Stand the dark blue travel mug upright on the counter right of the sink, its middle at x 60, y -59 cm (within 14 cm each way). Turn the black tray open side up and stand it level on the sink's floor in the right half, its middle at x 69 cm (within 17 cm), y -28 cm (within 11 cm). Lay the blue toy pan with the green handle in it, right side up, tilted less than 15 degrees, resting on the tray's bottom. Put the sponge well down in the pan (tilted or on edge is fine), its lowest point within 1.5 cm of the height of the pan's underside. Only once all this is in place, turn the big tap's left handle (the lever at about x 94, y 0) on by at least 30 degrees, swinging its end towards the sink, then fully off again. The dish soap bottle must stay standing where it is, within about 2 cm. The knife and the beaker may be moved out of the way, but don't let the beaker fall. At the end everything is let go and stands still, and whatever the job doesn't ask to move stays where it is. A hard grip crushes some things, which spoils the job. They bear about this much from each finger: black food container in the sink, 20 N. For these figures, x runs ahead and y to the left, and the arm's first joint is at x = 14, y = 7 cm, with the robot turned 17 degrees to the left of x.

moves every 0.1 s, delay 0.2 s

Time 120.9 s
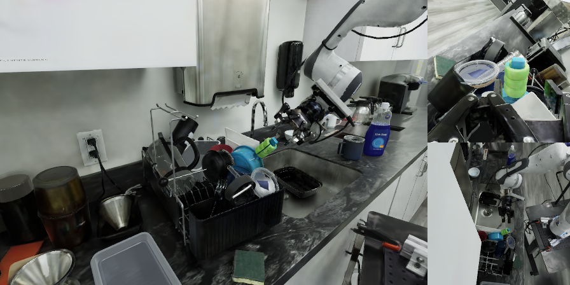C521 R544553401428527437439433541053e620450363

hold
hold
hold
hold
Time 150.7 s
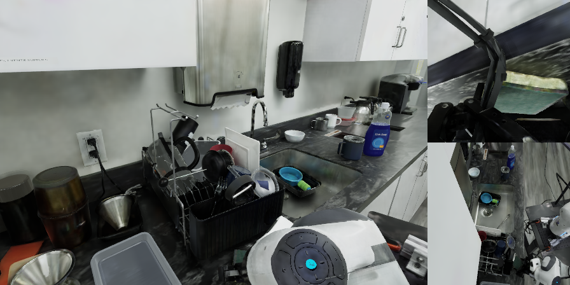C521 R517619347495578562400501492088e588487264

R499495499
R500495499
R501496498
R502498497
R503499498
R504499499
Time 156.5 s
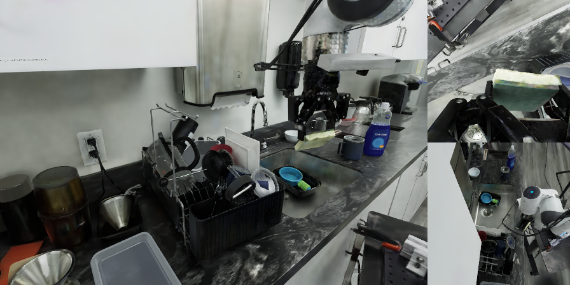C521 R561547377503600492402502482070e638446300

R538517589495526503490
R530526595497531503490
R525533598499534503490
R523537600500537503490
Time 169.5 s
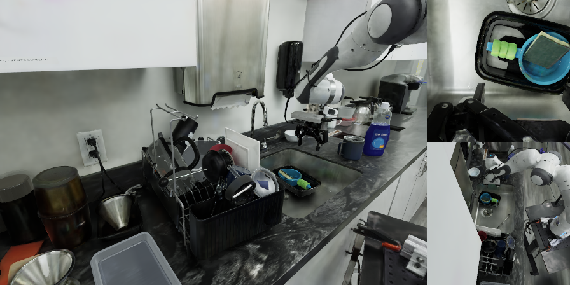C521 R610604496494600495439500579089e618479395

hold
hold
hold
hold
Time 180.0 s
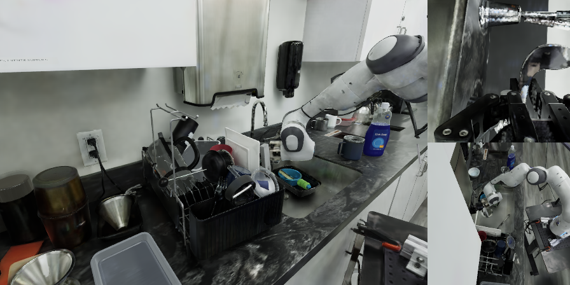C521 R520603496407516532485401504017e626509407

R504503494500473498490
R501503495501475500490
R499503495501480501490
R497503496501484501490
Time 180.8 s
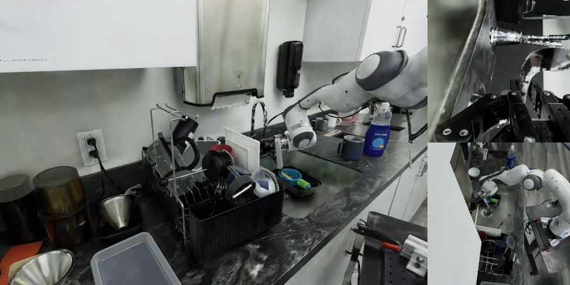C521 R525603494402518499482402499017e623516408

R493503496501495501490
R492503496501496501490
R492503496501497501490
R492503496
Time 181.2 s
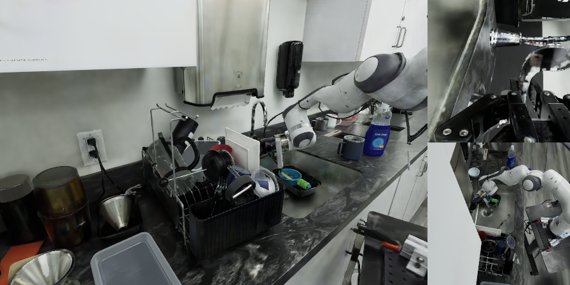C521 R526603494402518496482402499017e623518408

R492503496
R492503496
R492503496
R492503496
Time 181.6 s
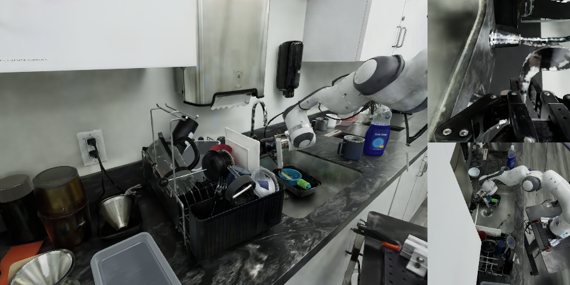C521 R525603494402517495483401499017e623519408

R492503496
R490503497501503500490
R489503497501507500490
R486503498501514499490
R483503499501521499490
R482503501502527497490
R483503502501530496490
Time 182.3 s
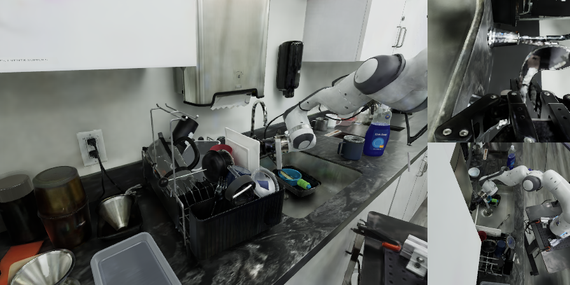C521 R524603495401514502486401501017e623517408

R487503503501531494490
R491503503500531494490
R494503502500528493490
R496503502499525493490
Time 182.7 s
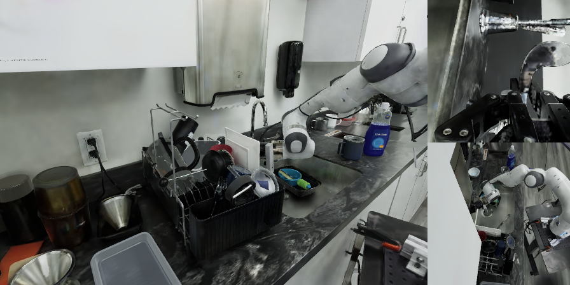C521 R518603497406512531489401504017e625512407

R497503501499521493490
R498503500499518494490
R499503499499516494490
R499503499498514494490
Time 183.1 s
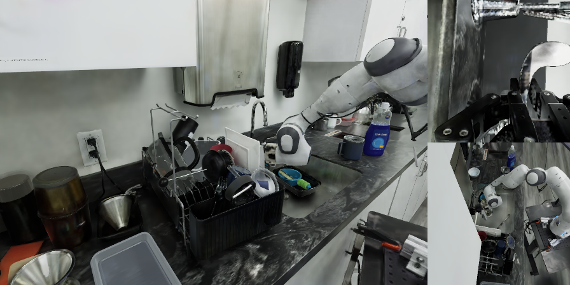C521 R517603498415513551489401507017e625511407

R499503498498510494490
R499503497498506494490
R498503498498503495490
R497503498498502495490
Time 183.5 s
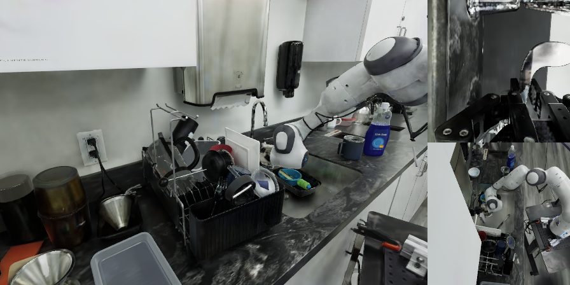C521 R516603500423513562489401508016e625510407

R496502499498501495490
R496502499498501495490
R496502499498501496490
R496502499498501496490
R496502499498501496490
R496502499498501496490
R496502499498501496490
R496503499498501496490
R496502499498501496490
R496502499498501496490
R496502499498501496490
R496502499498501496490
R496502499498501496490
R496502499498501496490
R496502499498501496490
R496502499498501496525
R496502499498501496525
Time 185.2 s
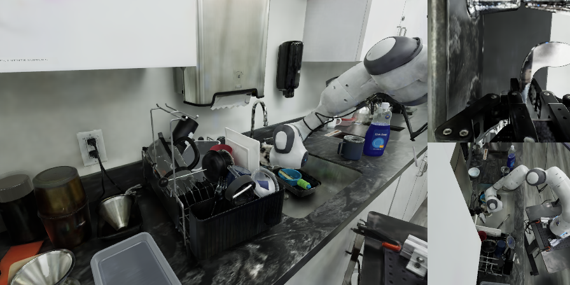C521 R516603500423514562489401508016e625510407

R496502499498501496525
R497502500497502496515
R500501503497502497505
R501499504498501498500
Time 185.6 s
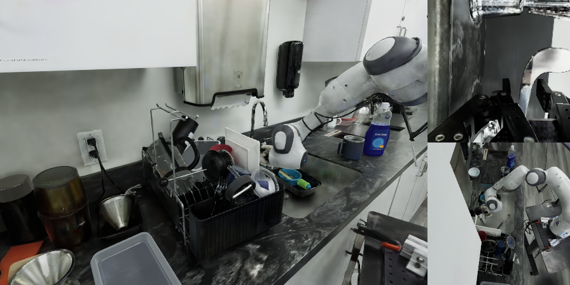C521 R515604499423515562487401508039e624510407

R502498503
R503498502
R502498500
R501498499
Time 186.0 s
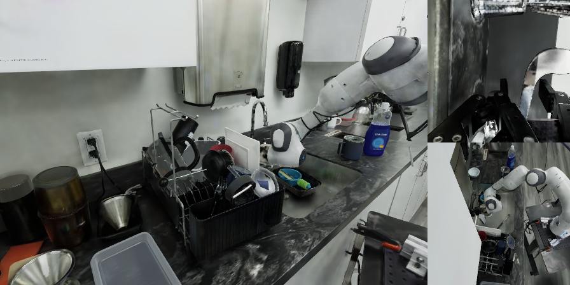C521 R515604500424518563485402510041e623510407

R501498499
R501498499
R501499498
R501499498
R501500498
R501500498
R506499494
R511498490
R521495483
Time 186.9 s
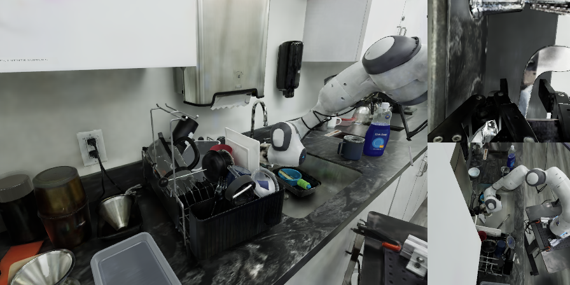C521 R515604500424518563485402510041e624509407

R530493477500498501500
R536490473
R538488470502497502500
R531487473502497501500
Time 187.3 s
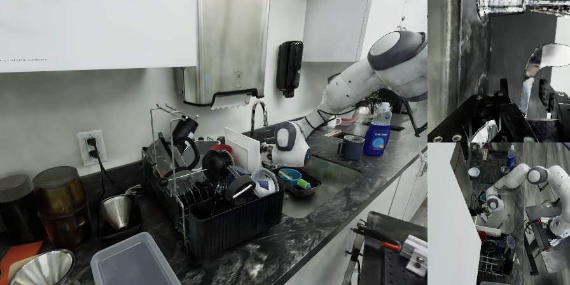C521 R521604495424520562484402512041e628506406

R523487476503497501500
R511488483503497502500
R503489488504497502500
R498491493504497502500
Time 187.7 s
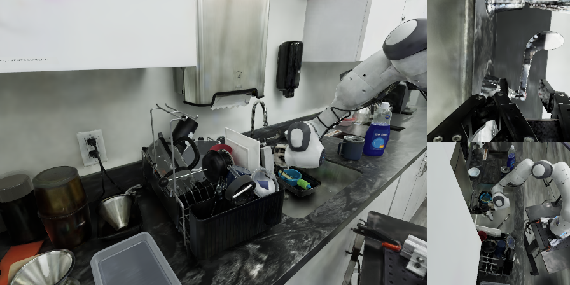C521 R530603490424521562484402513041e635500405

R497492496503497502500
R497493498503498502500
R498493500503498502500
R498495500503498502500
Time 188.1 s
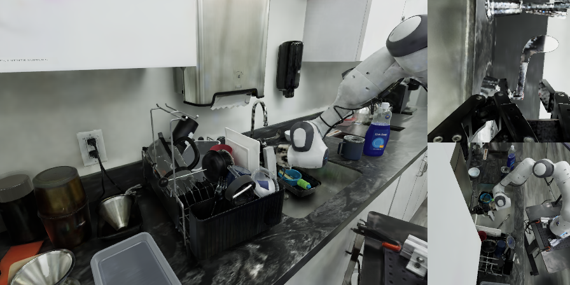C521 R530602488423520561484402512041e636498404

R499497500
hold
hold
hold
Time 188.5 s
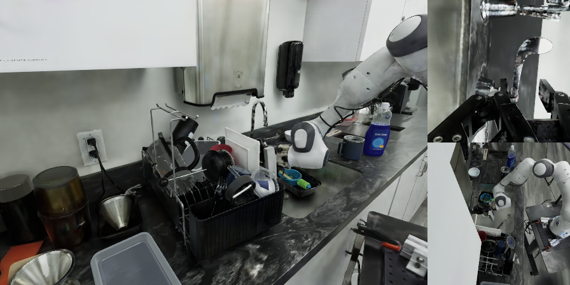C521 R530601488422517560485402509041e636498404

hold
hold
hold
hold
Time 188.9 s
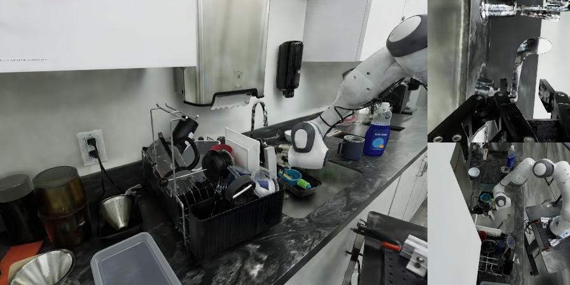C521 R530601488422517560486401509041e636498404

hold
hold
hold
hold
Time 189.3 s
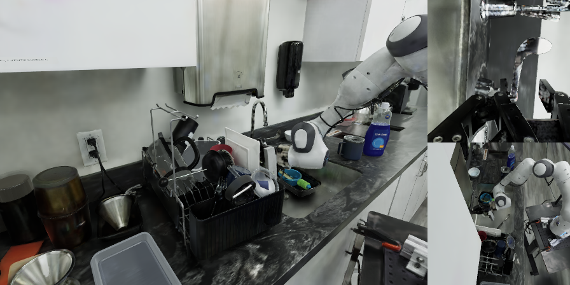C521 R530601488422517560486401509041e636498404

hold
hold
hold
hold
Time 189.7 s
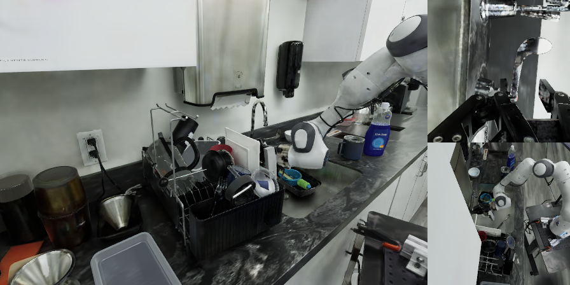C521 R530601488422517560486401509041e636498404

done
